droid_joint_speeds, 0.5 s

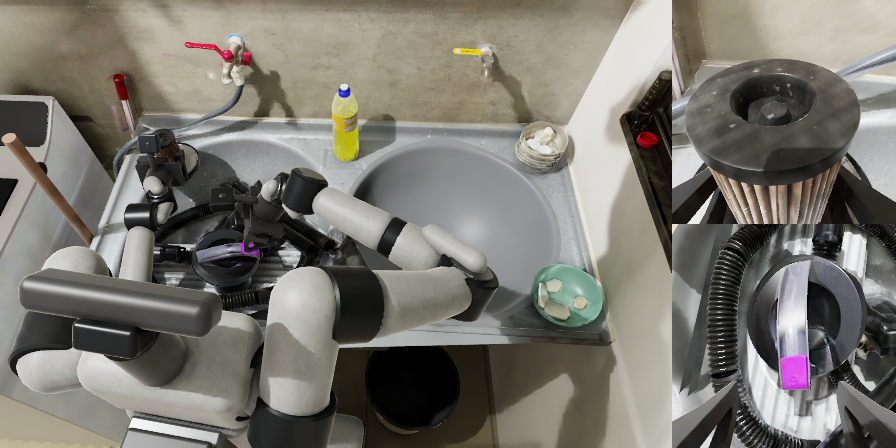R joints -45 43 -57 -130 7 46 -62, 375 47 141, -18 50 -85, 96 28 -3, 62. L joints 12 9 13 -113 9 26 -1, 614 328 70, 95 18 -27, 19 -98 0, 59. Torso joints 702. Base. Camera -97 -229 963, 54 11 -84, 17 -99 -2

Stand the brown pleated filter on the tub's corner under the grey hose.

[-0.03, -0.45, -0.25, 0.26, -0.16, 0.33, 0.15, 0.32, -0.32, 0.00, 0.07, 0.59, -0.06, -0.27, -0.09, 0.56, 0.000, 0.000, 0.000, -0.003]
